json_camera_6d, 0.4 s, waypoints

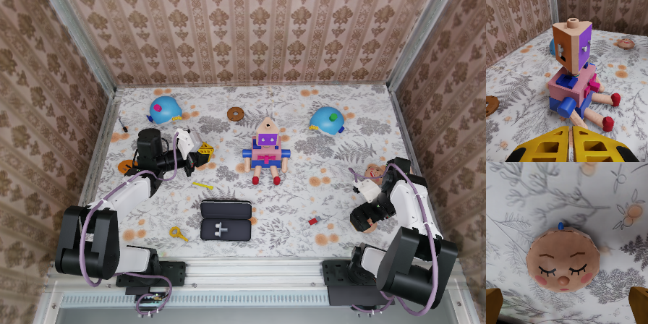R 394 168 928, 4 47 88, 89 -42 19, 91. L -99 -34 909, 87 -25 42, 43 79 -44, 0. Camera 958, -3 -49 -87
{"right": {"position": [0.394, 0.168, 0.928], "rotation": [-0.462, -0.772, 0.437, 0.886, -0.423, 0.189], "gripper": 0.091}, "left": {"position": [-0.099, -0.034, 0.909], "rotation": [0.222, -0.567, -0.794, 0.435, 0.786, -0.440], "gripper": 0.000}}

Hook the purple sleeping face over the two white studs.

{"right": {"position": [0.395, 0.182, 0.950], "rotation": [-0.475, -0.761, 0.442, 0.879, -0.430, 0.205], "gripper": 0.091}, "left": {"position": [-0.099, -0.034, 0.909], "rotation": [0.222, -0.567, -0.793, 0.435, 0.786, -0.439], "gripper": 0.000}}
